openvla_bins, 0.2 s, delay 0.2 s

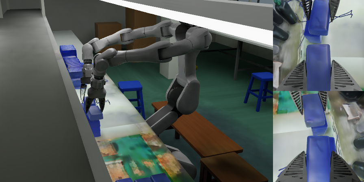R -304 66 1931, 5 100 -3, -98 4 -18, 82. L -252 116 1774, -18 81 56, 94 -3 34, 81. Camera 854, 0 -94 -34

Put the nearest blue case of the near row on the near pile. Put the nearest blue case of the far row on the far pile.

124 130 127 128 129 128 153 125 129 128 128 128 128 157
